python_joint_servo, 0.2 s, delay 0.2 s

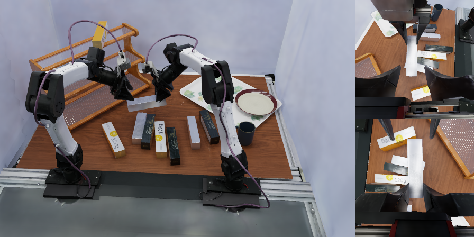R joints 32 122 113 -64 -44 -65, 346 16 155, -19 70 -69, 97 23 -3, 37. L joints -11 83 63 -29 54 42, 318 120 200, 23 -87 -44, -96 -26 1, 70. Camera -719 -123 1005, 74 3 -67, 5 -100 1
right.servo_j([0.555, 2.130, 1.968, -1.113, -0.763, -1.136])
right.gripper.move(0.037)
left.servo_j([-0.197, 1.442, 1.095, -0.498, 0.938, 0.738])
left.gripper.move(0.070)

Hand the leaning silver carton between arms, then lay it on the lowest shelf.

right.servo_j([0.559, 2.116, 1.981, -1.096, -0.821, -1.137])
right.gripper.move(0.000)
left.servo_j([-0.197, 1.443, 1.085, -0.495, 0.948, 0.746])
